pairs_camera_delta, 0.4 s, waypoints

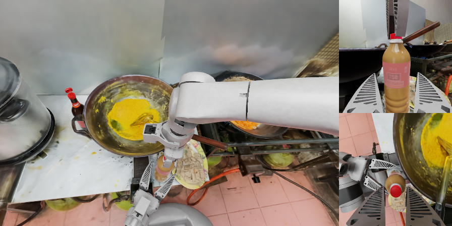R -10 172 633, -15 56 81, 12 -81 58, 56. L -30 248 718, 43 -66 61, 89 44 -15, 104. Camera 885, 14 -56 -81

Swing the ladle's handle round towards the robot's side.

R: position x=+50 y=-34 z=-54 rotation rx=+3.8 ry=-15.7 rz=-22.2 grip=+2 | L: position x=-54 y=+60 z=-67 rotation rx=-1.1 ry=-2.3 rz=-1.8 grip=+1
